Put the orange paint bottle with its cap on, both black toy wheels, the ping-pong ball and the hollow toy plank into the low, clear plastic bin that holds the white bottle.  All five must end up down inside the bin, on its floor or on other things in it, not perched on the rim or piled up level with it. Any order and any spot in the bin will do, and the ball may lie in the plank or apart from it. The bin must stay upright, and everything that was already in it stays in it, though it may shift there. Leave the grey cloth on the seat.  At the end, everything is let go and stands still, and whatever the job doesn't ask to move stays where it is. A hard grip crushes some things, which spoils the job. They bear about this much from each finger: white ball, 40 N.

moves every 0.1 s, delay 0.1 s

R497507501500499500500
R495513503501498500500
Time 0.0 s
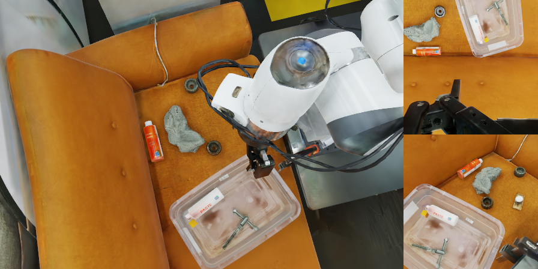C578 R523698285491599486528489405087e636619347

R490526506501495500500
R486537509502492500500
R482544512503490500500
R481548514503489500500
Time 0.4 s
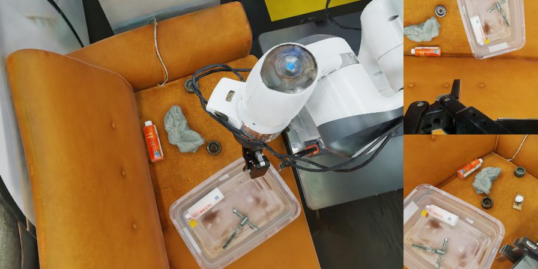C578 R521704286492599487532490406087e633618346

R480548514504487500500
R481547514504486500500
R481546513504485500495
R481546513504485501495
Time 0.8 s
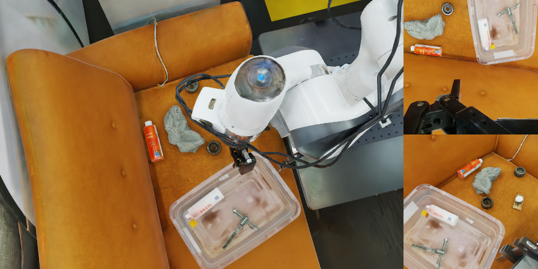C578 R516718289494599489542493410087e624616344

R480546513505484501493
R481547513505483501500
R481547513505482501500
R481547513505482501500
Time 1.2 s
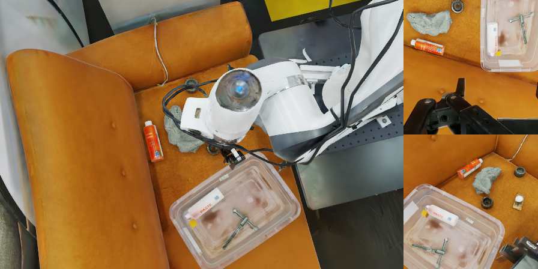C578 R511731292495600493555496417079e613615340

R480546513505482501495
R480546513505481501495
R479546514505481502483
R478545514505480502487
